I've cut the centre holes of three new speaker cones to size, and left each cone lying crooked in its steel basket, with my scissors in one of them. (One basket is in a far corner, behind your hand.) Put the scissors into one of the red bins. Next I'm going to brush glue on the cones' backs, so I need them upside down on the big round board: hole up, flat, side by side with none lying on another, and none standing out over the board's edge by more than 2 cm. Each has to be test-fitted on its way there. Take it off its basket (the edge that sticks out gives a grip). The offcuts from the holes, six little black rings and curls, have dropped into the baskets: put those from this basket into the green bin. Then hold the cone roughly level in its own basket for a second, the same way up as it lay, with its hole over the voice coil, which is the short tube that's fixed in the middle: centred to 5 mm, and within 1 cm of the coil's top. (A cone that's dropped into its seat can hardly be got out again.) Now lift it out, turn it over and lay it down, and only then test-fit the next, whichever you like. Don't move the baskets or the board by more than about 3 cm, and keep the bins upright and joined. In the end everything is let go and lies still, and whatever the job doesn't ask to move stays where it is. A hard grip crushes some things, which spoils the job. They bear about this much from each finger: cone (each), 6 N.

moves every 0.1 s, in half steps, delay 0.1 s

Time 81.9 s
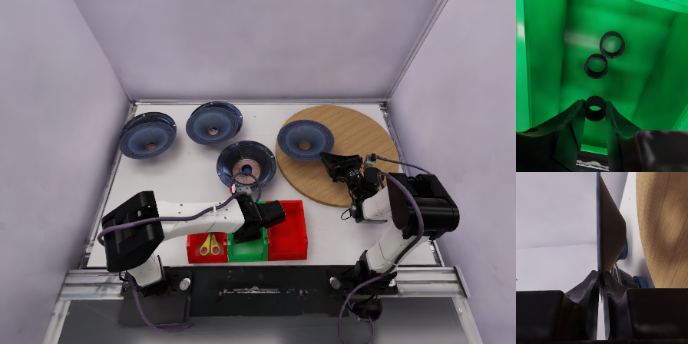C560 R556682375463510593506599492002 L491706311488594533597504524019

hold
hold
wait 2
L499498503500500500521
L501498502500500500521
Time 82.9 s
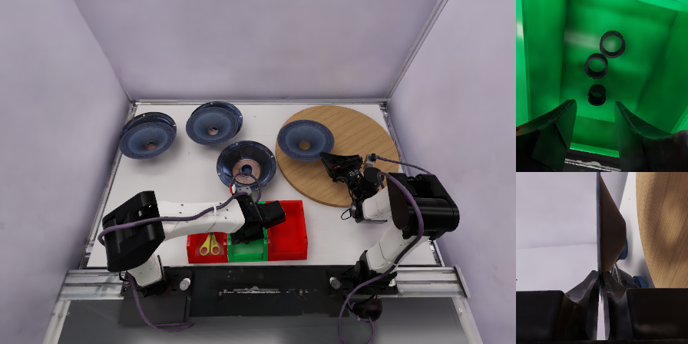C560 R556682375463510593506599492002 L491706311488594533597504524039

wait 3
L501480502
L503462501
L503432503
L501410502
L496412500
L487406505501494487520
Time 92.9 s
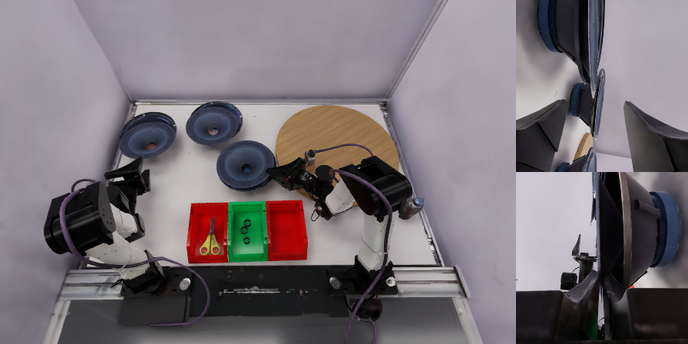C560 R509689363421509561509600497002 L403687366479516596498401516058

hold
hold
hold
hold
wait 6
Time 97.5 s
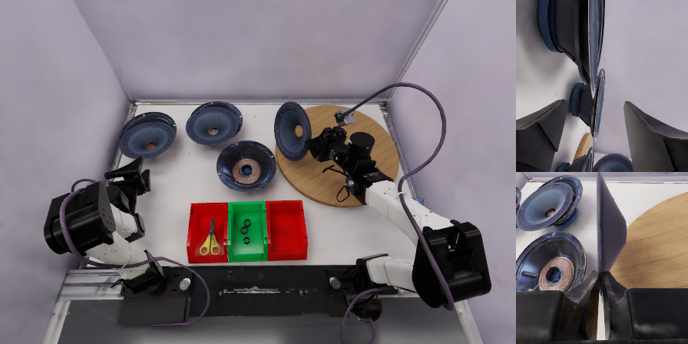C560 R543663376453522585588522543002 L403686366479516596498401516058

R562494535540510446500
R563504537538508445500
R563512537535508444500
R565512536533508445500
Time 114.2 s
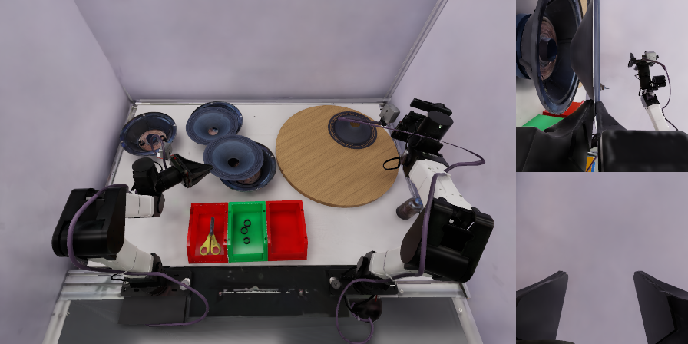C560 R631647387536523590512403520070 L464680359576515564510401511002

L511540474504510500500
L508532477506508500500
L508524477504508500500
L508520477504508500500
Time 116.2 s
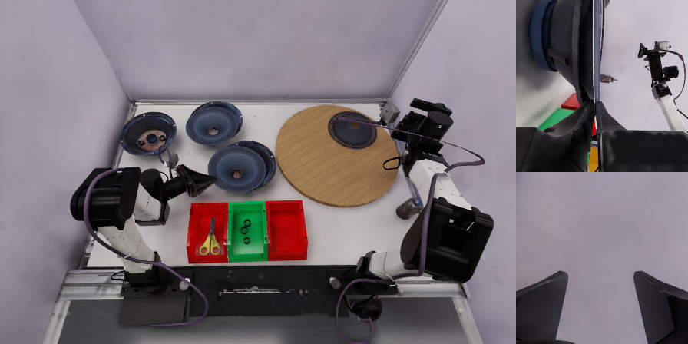C560 R631647387536523590512403520070 L465689355578513561510401509002

hold
hold
hold
L498500501501500502540
L498500501500500500540
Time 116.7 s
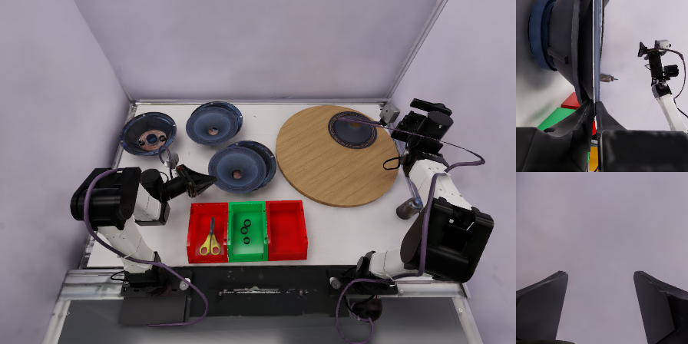C560 R631647387536523590512403520070 L465689355579513560510401509011

L498500501500500500540
L498500501498500501519
L498500501498500501515
L498500501498498501506
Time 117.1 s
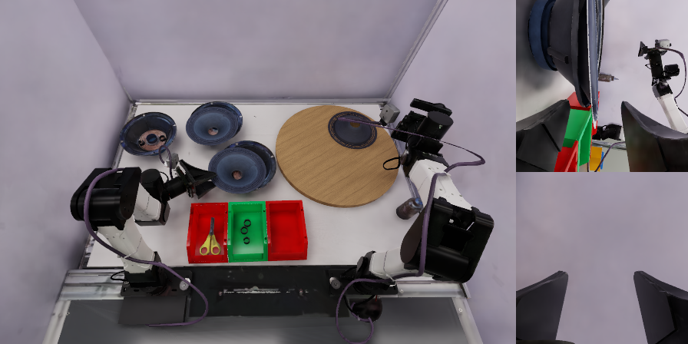C560 R631647387536523590512403520070 L465689355579514560511401509058

hold
hold
L499496503
L484496492
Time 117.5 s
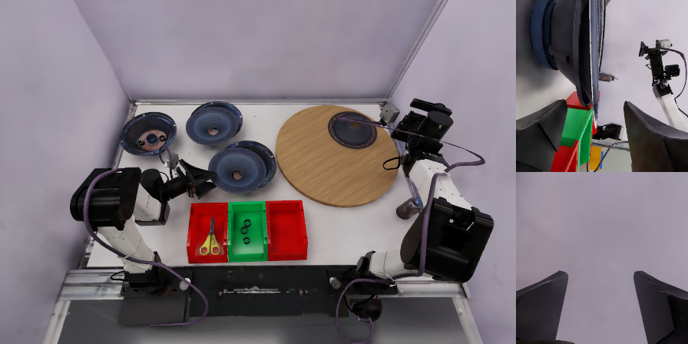C560 R631647387536523590512403520070 L465689355579514560511401509058

L471494482
L453482465
L440470456
L442466481494496502487
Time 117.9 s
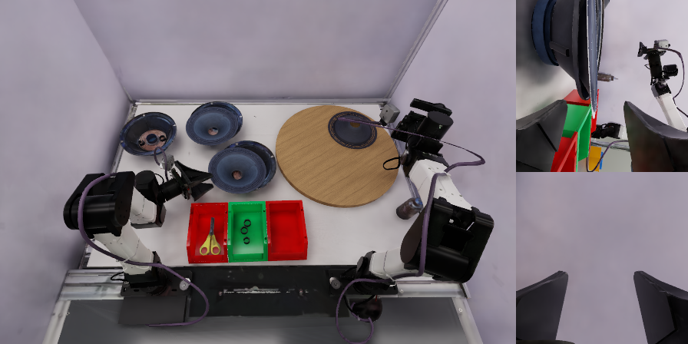C560 R631647387536523590512403520070 L458685352576513563511401507057

L453472507486490502487
L461496542471482503490
L461510573465474504500
L465516571468474507500
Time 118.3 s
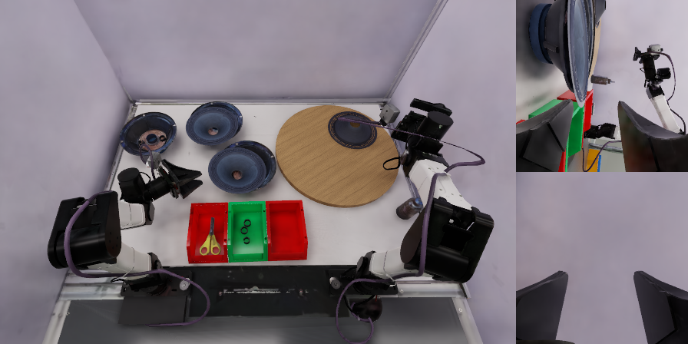C560 R631647387536523590512403520070 L453681356572519566512402515046

L459524578467466509500
L457530583464462513500
L464524569472468512500
L459522578471466514500
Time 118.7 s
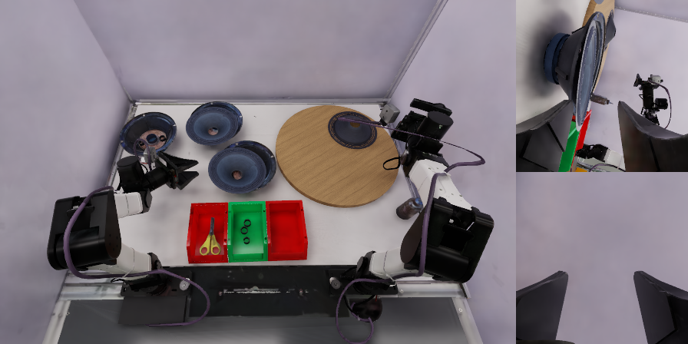C560 R631647387536523590512403520070 L448682365562530573514405527046

L459530578468466516500
L451528590463462520500
L444526595461458525500
L441526587458458529500
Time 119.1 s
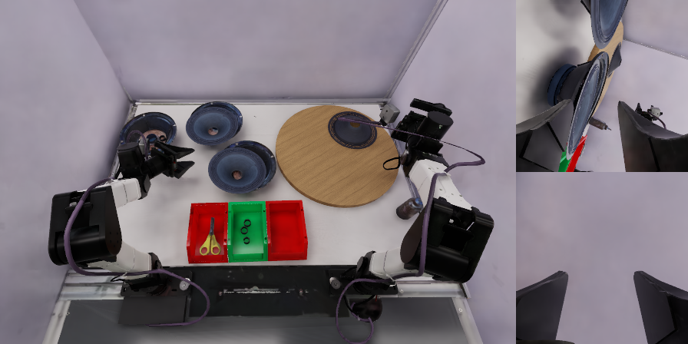C560 R631647387536523590512403520070 L443682376549543576516410540046

L440528579456458529500
L438524569455458532500
L435522562453460533500
L434518554454460535500
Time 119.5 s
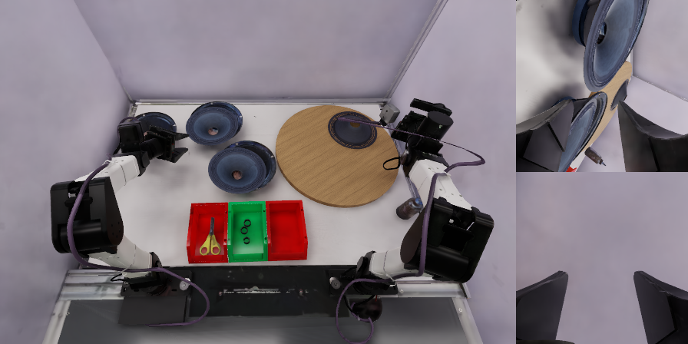C560 R631647387536523590512403520070 L436680388528560575519420557046

L431518548453462537500
L432524539453462539500
L431530533452464542500
L431534527453466543500
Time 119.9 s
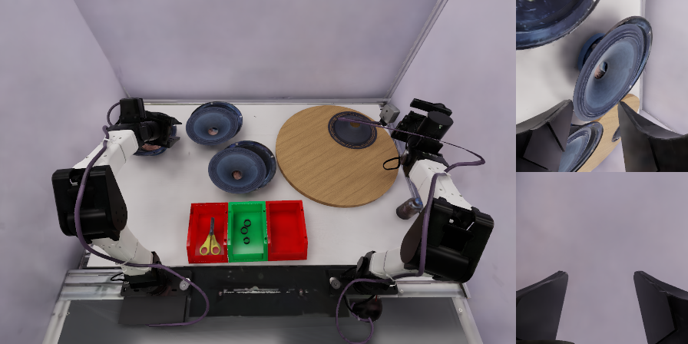C560 R631647387536523590512403520070 L427678398504576565521435573046

L429536523454468545500
L431536516456470545500
L433536511458472546500
L437536505460476545500
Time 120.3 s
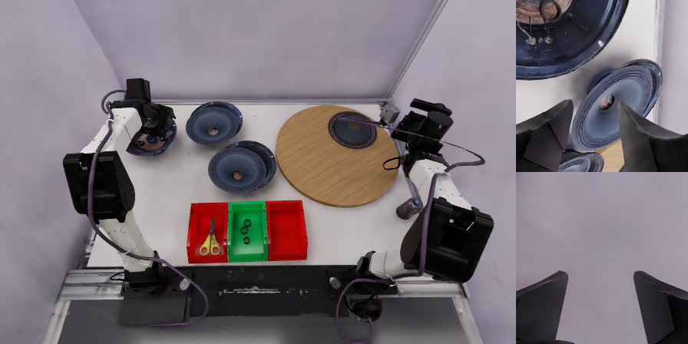C560 R631647387536523590512403520070 L420679403486583553523450584046

L440534501462478544500
L445532497466480543500
L448530494469482541500
L459526489475486532500
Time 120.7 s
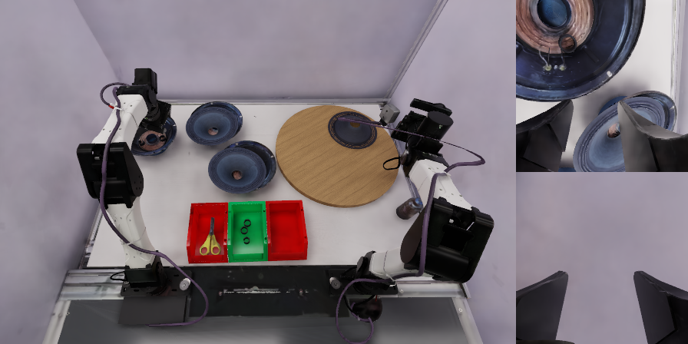C560 R631647387536523590512403520070 L414681406468586541523465591046

L461522490478488531500
L463520494479488528500
L468518496483490527500
L471520497483490527500
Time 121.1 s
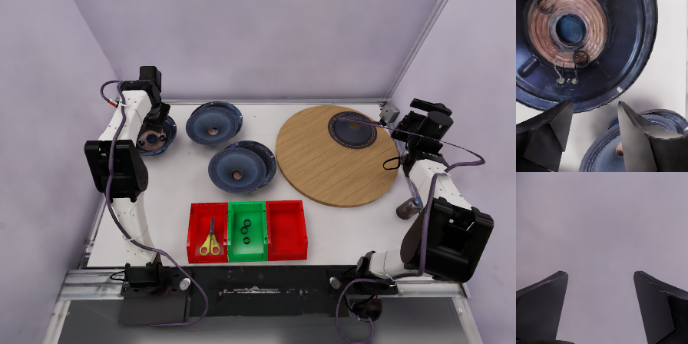C560 R631647387536523590512403520070 L411682406459585534523474594046

L472522495483490527500
L471518497485492526500
L471516499485492526500
L472518495486492523500
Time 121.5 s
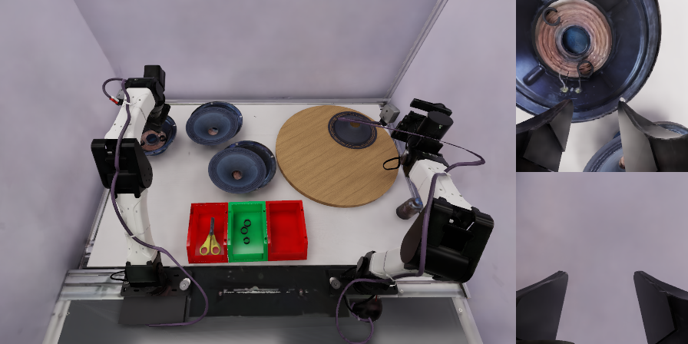C560 R631647387536523590512403520070 L409683406453583529523480595046

L474514496486492523500
L478516494489494520500
L482512494492494516500
L485512495493494514500
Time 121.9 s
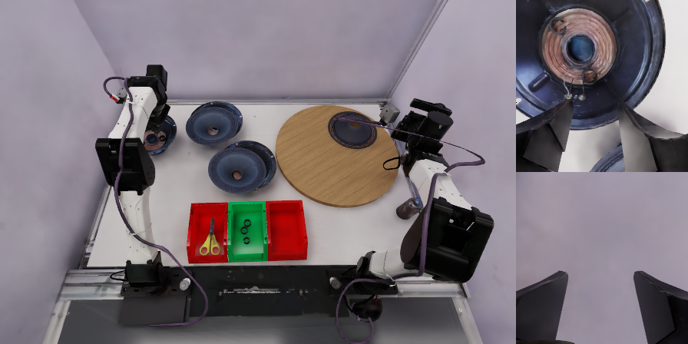C560 R631647387536523590512403520070 L408684406448582526523484596046

L485512495492496512500
L488512496494496511500
L488512498496496510500
L492508497497496508500
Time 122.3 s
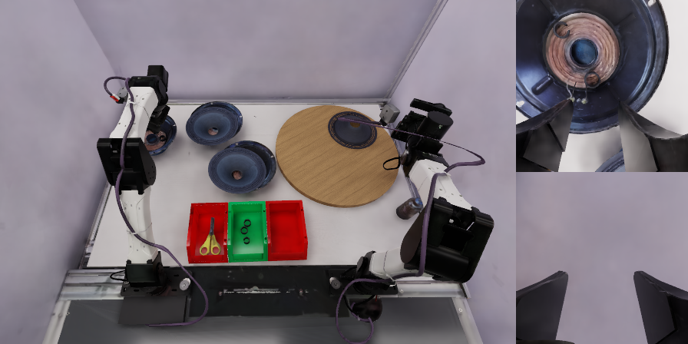C560 R631647387536523590512403520070 L406685406446580524523487597046

L495504498
L496502500
hold
L499496503
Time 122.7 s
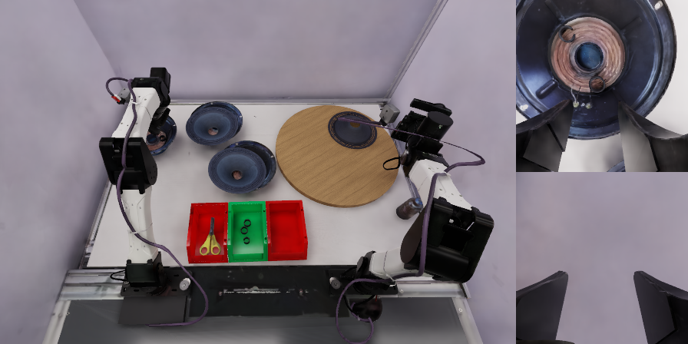C560 R631647387536523590512403520070 L406686405443579522522489597046

L502496504
hold
hold
hold
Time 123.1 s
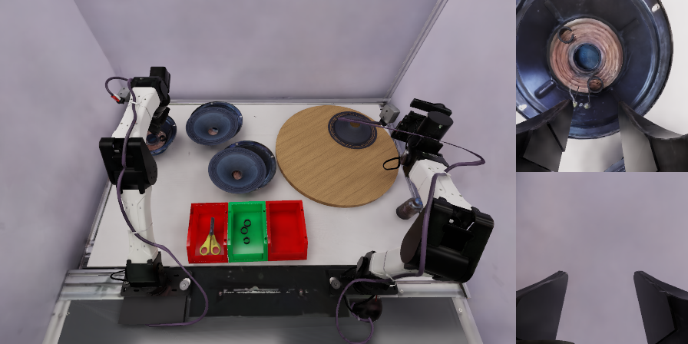C560 R631647387536523590512403520070 L406685405443579523522488597046

L502504499
hold
L498518501
L497532503498502496500
L495548504
L495560504
L498564505
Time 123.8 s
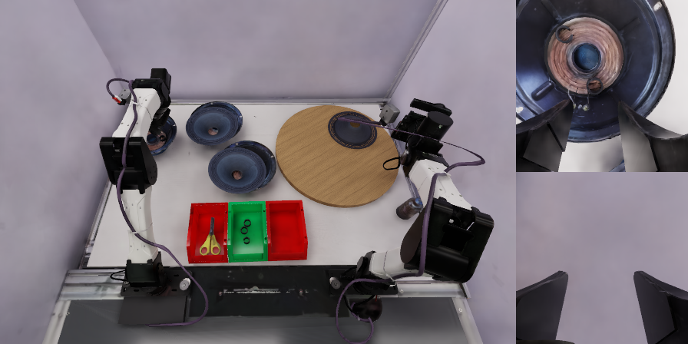C560 R631647387536523590512403520070 L406689405443579522522489597046

L497558508498502496500
L495552509
L493548509
L493540503
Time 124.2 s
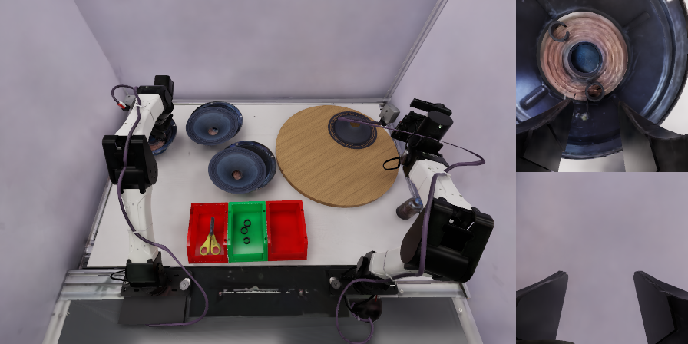C560 R631647387536523590512403520070 L406695406443579522522489597046

L494536502
L494532500
L493532499
L492536497
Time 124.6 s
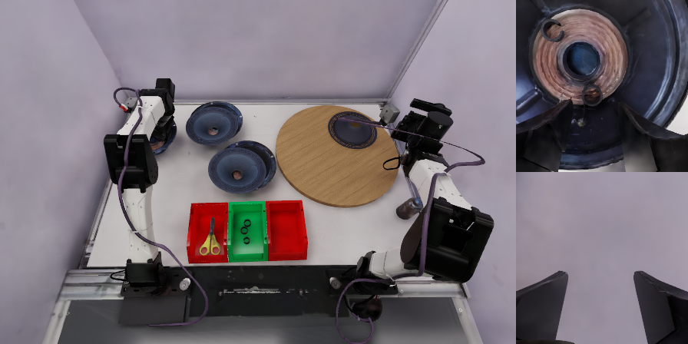C560 R631647387536523590512403520070 L406698407443579522522488597046

L492536497
L491534495
L490532496
L491526495
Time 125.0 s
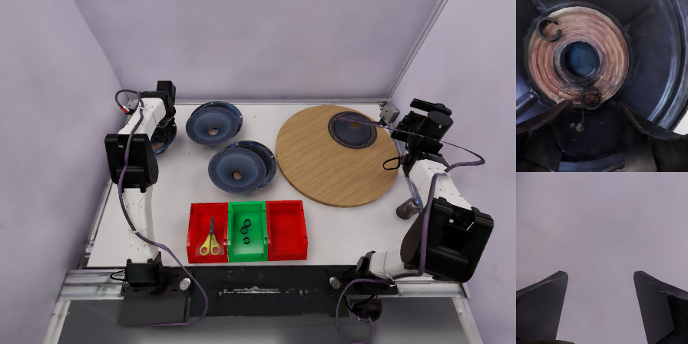C560 R631647387536523590512403520070 L406700407443579522522488597046

L491522495
L491520495496502495500
L491520493496502495500
L492520492496502495500
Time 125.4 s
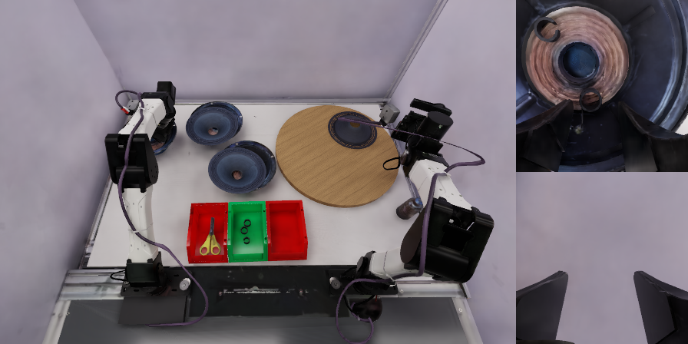C560 R631647387536523590512403520070 L405701408443579522522488597046

L493518494496502495500
L493516494
L497510497
L501506497
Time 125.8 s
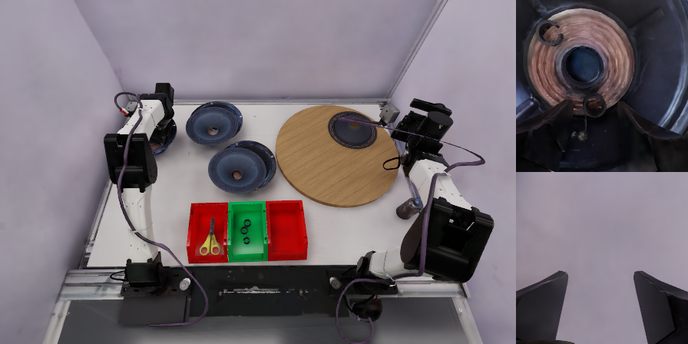C560 R631647387536523590512403520070 L404703407444580521522489597046

L504502498
hold
hold
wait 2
L503498501502500499464
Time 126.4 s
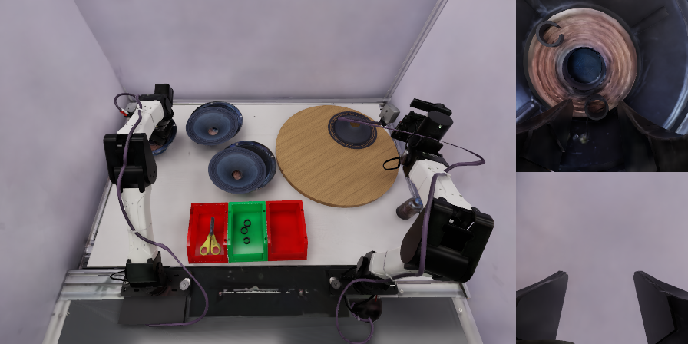C560 R631647387536523590512403520070 L404703407445581521522490597046

L503498501502500499464
L503498501502500499474
L501496502503500501487
L503496501503500501487
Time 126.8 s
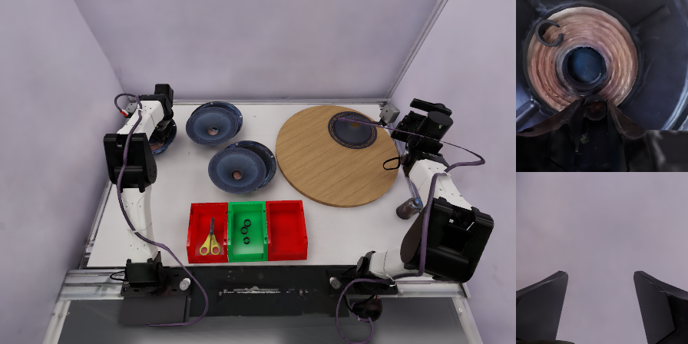C560 R631647387536523590512403520070 L404704407445581521522490597023

L503496501503500501487
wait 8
L500484500
L500472500
L501448502
L503426501
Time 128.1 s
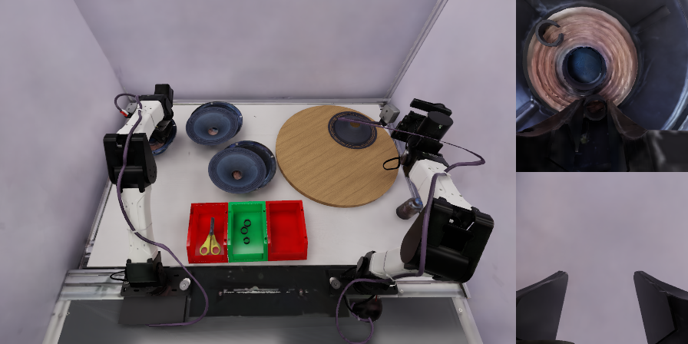C560 R631647387536523590512403520070 L404703406445581521522490597023

L518398497500506500490
L533384491499512498490
L556400472495522498490
L577412461492532497490
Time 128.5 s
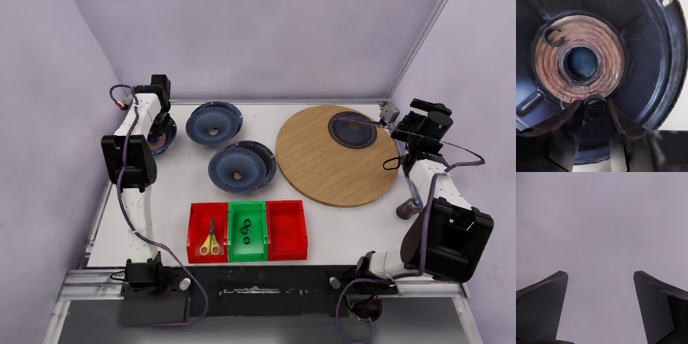C560 R631647387536523590512403520070 L406693407446581522525490596023

L585418460494536496490
L588418457496538495490
L584422456498540494490
L575436456496538495490
